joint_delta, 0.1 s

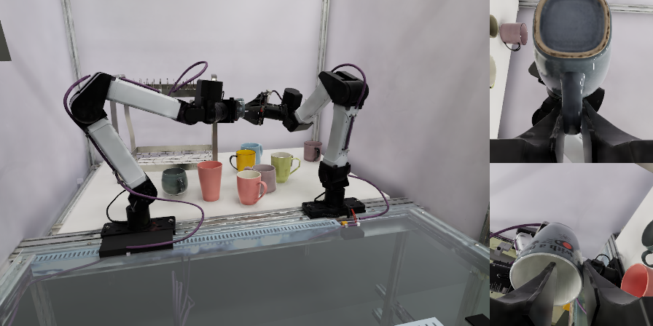R joints 18 83 38 62 -57 84, 271 -52 299, 25 95 18, 39 7 -92, 27. L joints -73 65 44 15 -46 -96, 204 -26 315, 89 -45 -6, 6 -2 100, 13. Camera -824 188 469, 92 -22 -31, -23 -97 0

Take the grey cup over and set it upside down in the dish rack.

R501439469326456403501 L529435481479536526487
